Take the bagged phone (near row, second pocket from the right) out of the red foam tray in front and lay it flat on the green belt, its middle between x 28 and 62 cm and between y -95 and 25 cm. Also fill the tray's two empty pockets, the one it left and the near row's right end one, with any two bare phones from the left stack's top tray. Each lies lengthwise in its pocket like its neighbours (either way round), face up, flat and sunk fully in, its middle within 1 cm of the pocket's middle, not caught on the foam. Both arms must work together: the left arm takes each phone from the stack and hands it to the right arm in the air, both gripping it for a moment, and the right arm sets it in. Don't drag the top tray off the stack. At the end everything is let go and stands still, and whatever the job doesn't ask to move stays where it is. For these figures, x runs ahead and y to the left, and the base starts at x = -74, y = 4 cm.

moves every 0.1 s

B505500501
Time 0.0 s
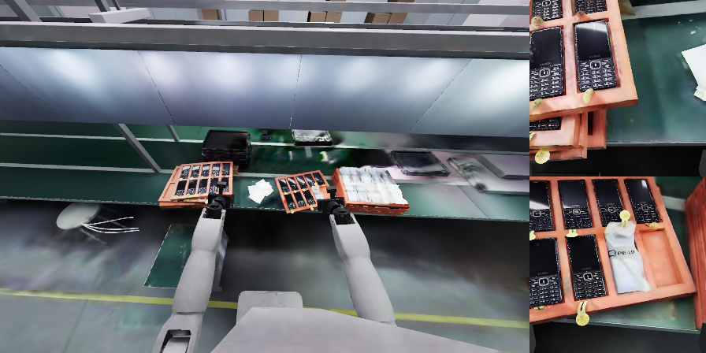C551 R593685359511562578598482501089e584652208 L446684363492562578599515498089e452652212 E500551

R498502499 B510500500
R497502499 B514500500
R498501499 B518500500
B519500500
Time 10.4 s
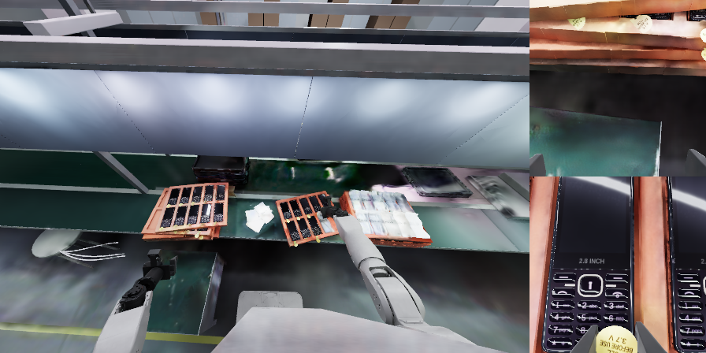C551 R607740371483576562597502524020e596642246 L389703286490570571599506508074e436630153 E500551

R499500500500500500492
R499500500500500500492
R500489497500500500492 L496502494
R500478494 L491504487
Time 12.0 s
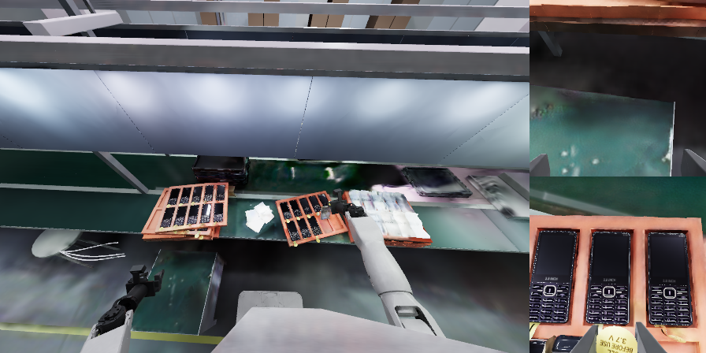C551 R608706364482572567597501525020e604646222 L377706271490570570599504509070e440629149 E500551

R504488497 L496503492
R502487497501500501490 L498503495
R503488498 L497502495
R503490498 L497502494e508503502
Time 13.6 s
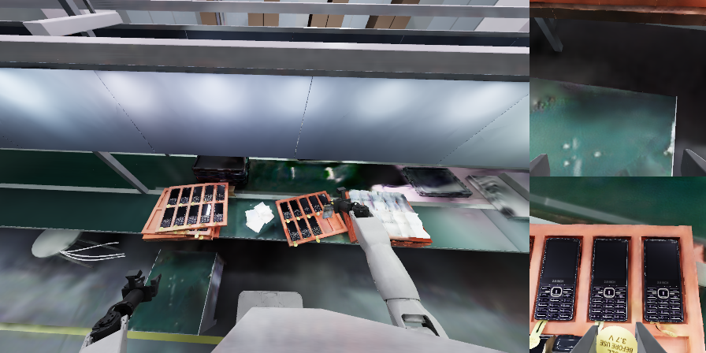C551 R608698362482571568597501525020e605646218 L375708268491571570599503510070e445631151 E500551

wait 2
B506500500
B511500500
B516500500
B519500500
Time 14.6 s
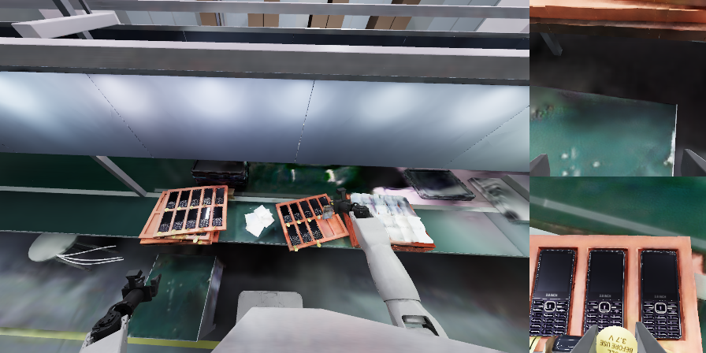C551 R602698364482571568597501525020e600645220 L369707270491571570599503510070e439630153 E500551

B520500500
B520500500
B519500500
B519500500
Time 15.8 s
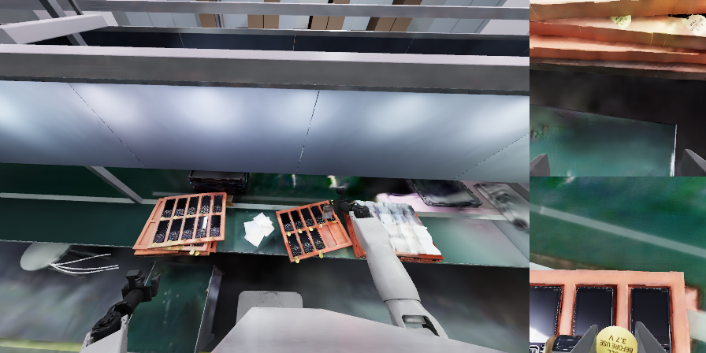C551 R602701363482571568597501525020e600648219 L370710269491571570599503510070e440633152 E500551

B520500500
B520500500
B519500500
B519500500
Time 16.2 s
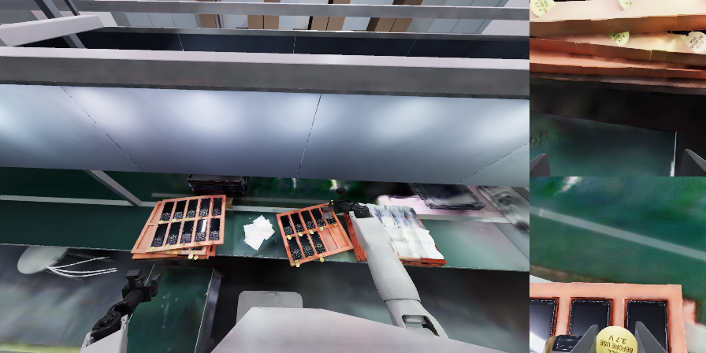C551 R600701364482571568597501525020e598648220 L368710269491571570599503510070e438633152 E500551

B519500500
B520500500
B520500500
B520500500
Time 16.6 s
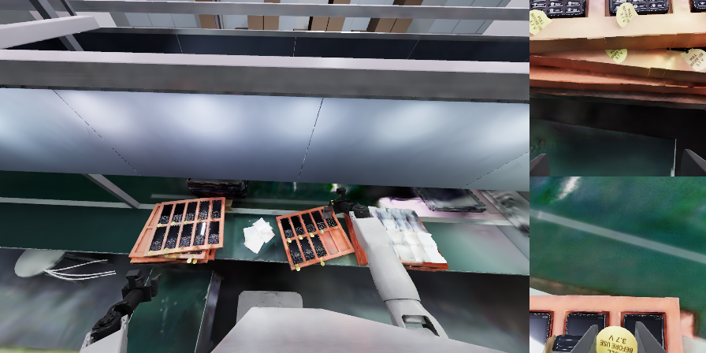C551 R602702361483571568597501523020e597649217 L368711271492571570600503508070e436634153 E500551

B520500500
B520500500
B520500500
B520500500
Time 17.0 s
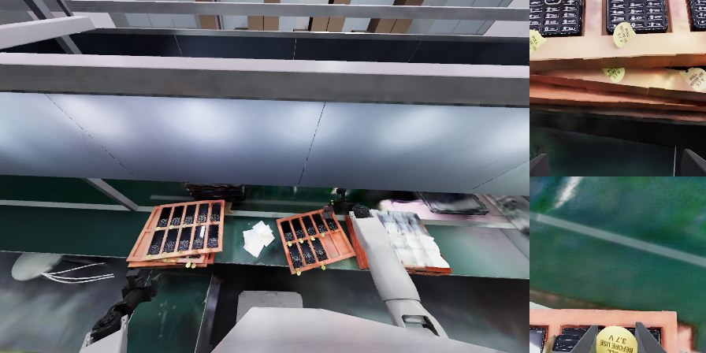C551 R605701361482571568597501524020e602648217 L372710267491571570599503510070e442634150 E500551

B519500500
B519500500
B519500500
B520500500
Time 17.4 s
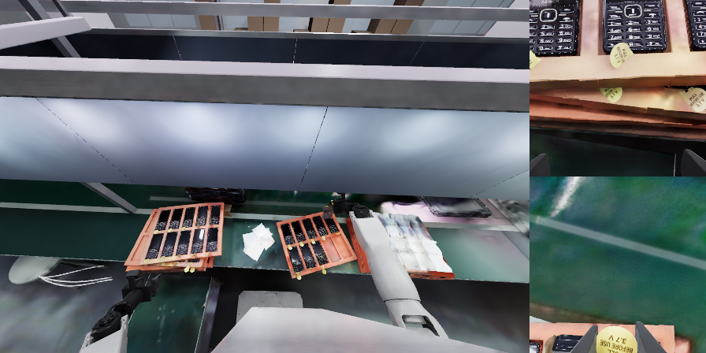C551 R604701362482571568597501524020e601648218 L371710270491571570600503509070e440633152 E500551

B520500500
B520500500
B520500500
B520500500
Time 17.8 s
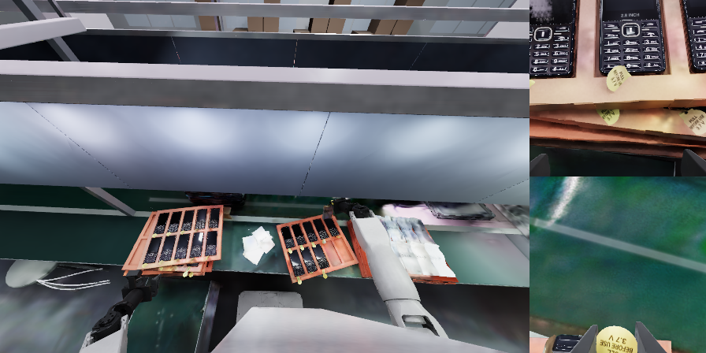C552 R603700366482571568597501525020e601647222 L370709272491571570599503510070e440632155 E500551

B519500500
B519500500
B519500500
B520500500
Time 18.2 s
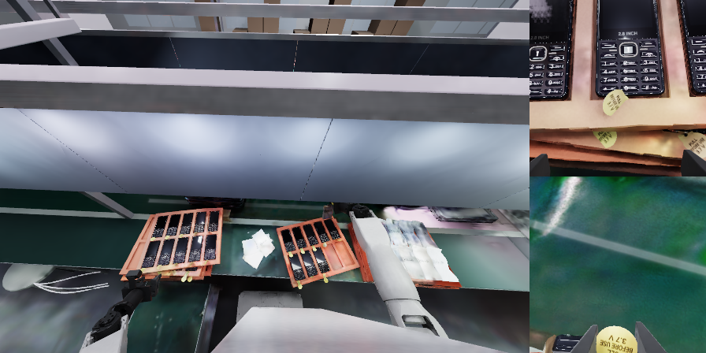C552 R604699360482571568597501524020e601646216 L371708267491571570599503510070e440631149 E500551

B520500500
B520500500
B520500500
B520500500
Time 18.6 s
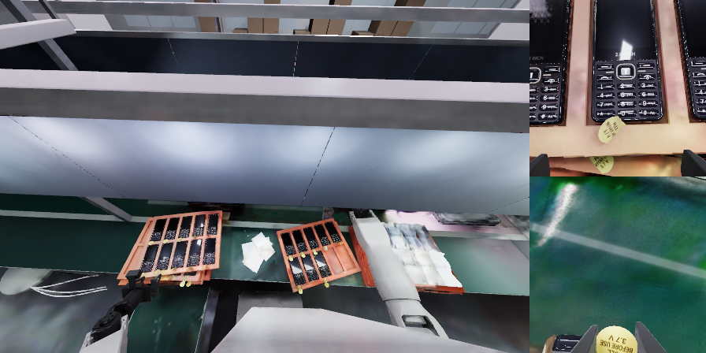C552 R604702364482571568597501525020e601649220 L371711270491571570599503510070e440634153 E500551

B520500500
B520500500
B520500500
B519500500
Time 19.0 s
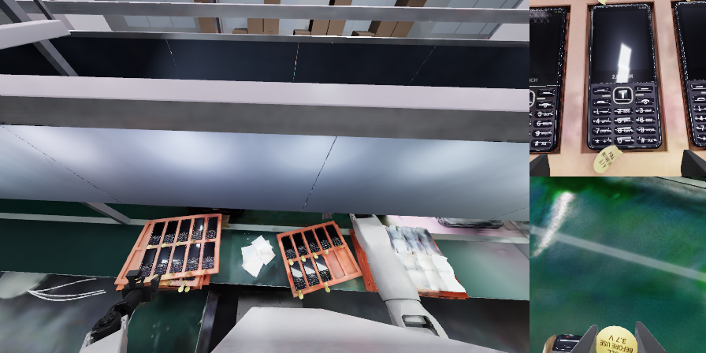C551 R602701367482571568597501525020e600648223 L370710273491571570599503510070e440634156 E500551

B519500500
B519500500
B520500500
B520500500
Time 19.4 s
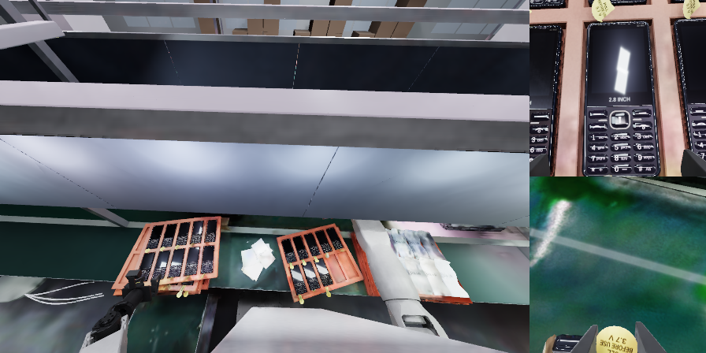C551 R606701362481571568597501525020e604648218 L373710266490571570599503511070e444633150 E500551

B515500501
B510500500
B505500500
hold
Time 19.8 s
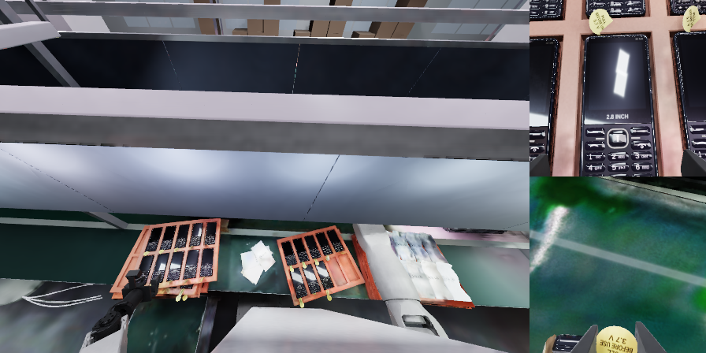C551 R604700360482571568597501524020e600647216 L370709268491571570600503509070e439632150 E500551

hold
hold
R489510494498500500490 L500502500500499500500
R479519488497500500490 L500504501
R472525484496499500490 L499505502
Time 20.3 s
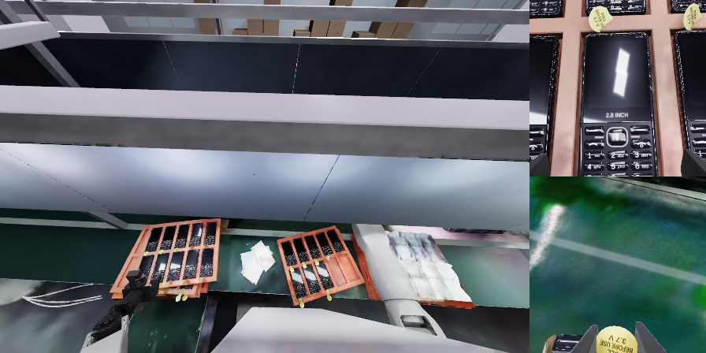C551 R602702359484572568597501522020e599647216 L370710267491571570599503510070e440633151 E500551

R473522486496498500490 L499503503
R475524490496499500490 L499503503e507506507
R477526495496500499490 L500505504e508507509
R479524498497500499490 L501506505
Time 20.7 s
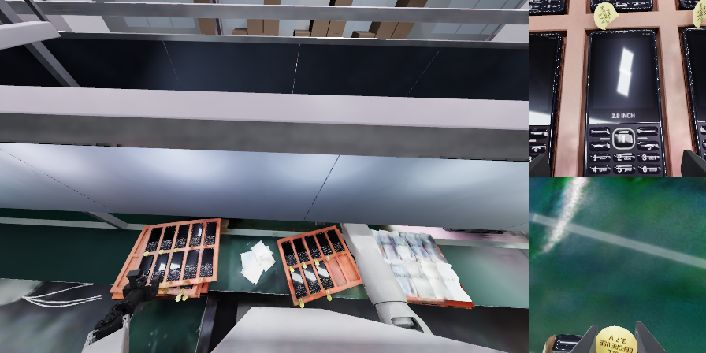C551 R593712355484576563597502523020e594649215 L370711268490571570599503510070e441634153 E500551

R482522511 L502506504
R484523523 L500506504500499500500
R491514522 L500505503
R492517518 L500506504
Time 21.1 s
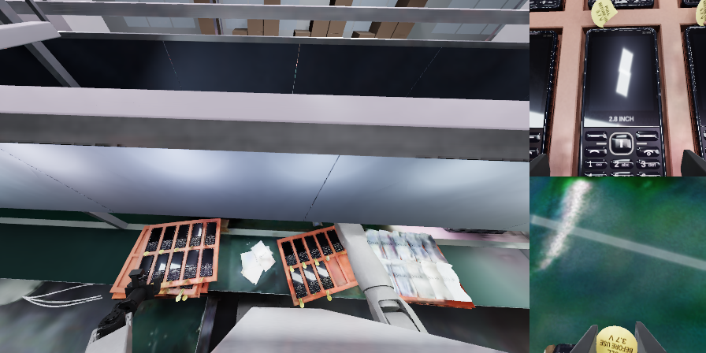C551 R589718364483575564597502523020e590649225 L370713269490571570599503511070e442635154 E500551

R490521519 L501507504
R489527520 L500508504
R488530516497500499490 L500506505
R489528513 L499505503
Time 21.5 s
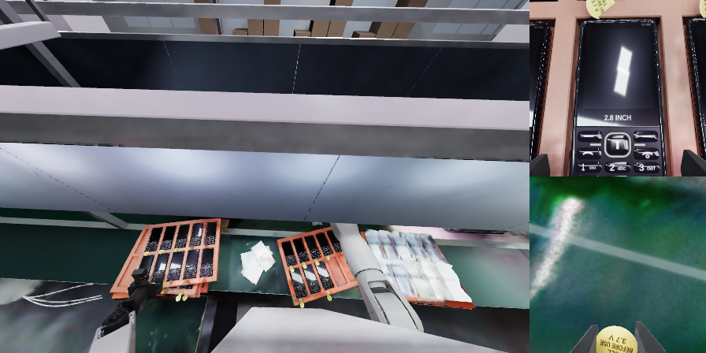C551 R588724373485574565597501522020e586647236 L370716269490571570599503511070e442636156 E500551

R489529509 L499504502e504504505
R490528507 L500504502e504503505
R491526507 L500503503
R492522508 L501504502
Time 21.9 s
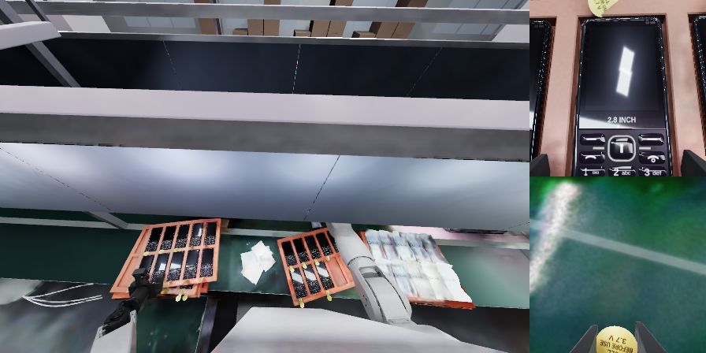C551 R586735376484576563597502522020e582644246 L370718270490571570599503511070e443637157 E500551

R492521507 L501504501
R493518509 L501504501
R492518509 L501505502
R493510506500499500521 L501505501
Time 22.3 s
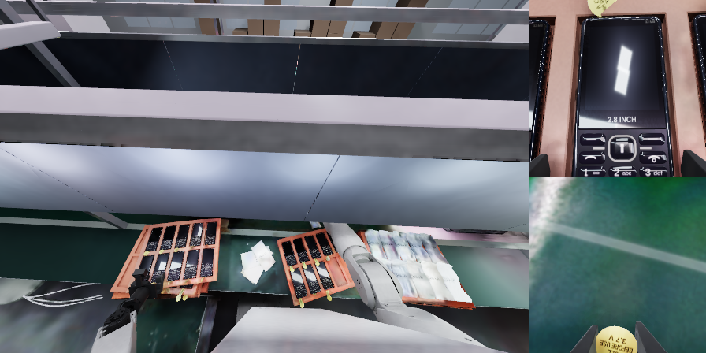C551 R585743378484577562597502522022e580641255 L370718270490570571599504511070e443637157 E500551

R493502504500499500520 L501504502
R494498503501499500515 L501504501
R496502499 L501504501
R496502498 L501504501
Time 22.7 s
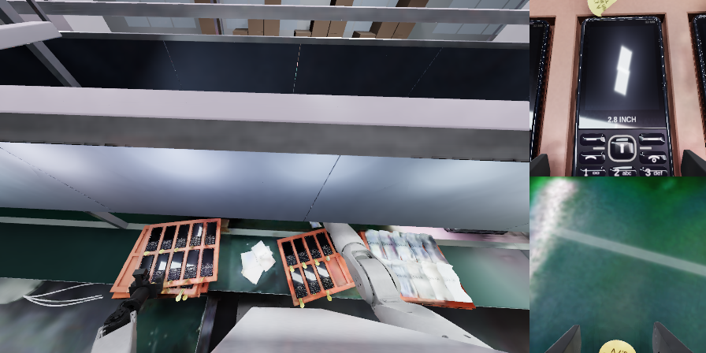C551 R585742380484576563597502522039e579640257 L370718270490570571599503511070e443637157 E500551

R496502498 L501504501
R496502498 L501504501
R495491491499499500506 L500504501499499500492
R495482486499499500506 L500504501499499500492
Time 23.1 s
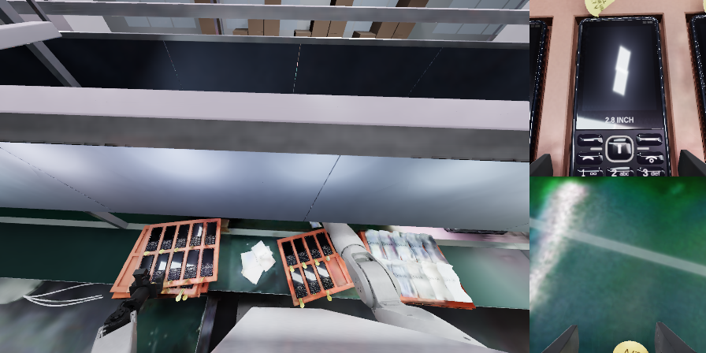C551 R582739380483576563597502524043e579641254 L370718270491570571599503510064e443637157 E500551

R498482482 L500504501499499500494
R504494484 L498504500
R505495488499501500505 L498504500499499501492
R503491491500501500505 L498504500499498501492
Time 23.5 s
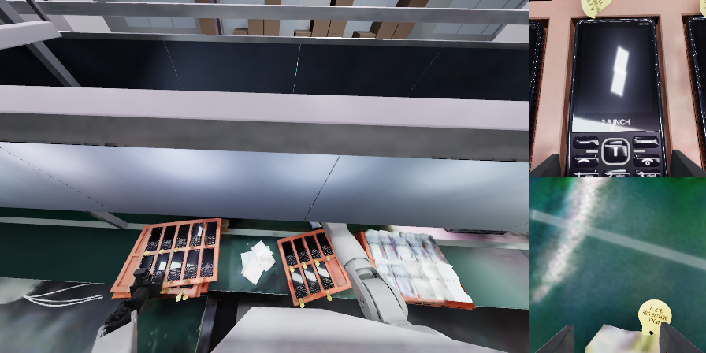C551 R580736373483577562597502525047e581645243 L370718270491570571599503510057e443637157 E500551

R502486495 L498504499499498501493
R502490495 L498503499
R504493495 L499503499
R504495494 L499503499
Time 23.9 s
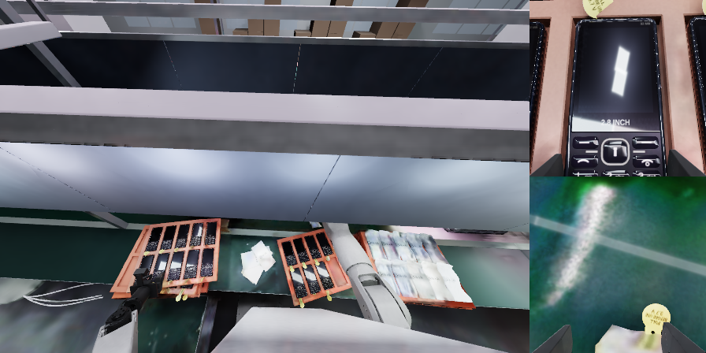C551 R579731373482576563597502525049e581647239 L370718270490570571599503511055e443638157 E500551

R504495494 L498503499499499500507
R504494494 L498503499
R504495496 L499503499
R504498497 L499503499499499500490
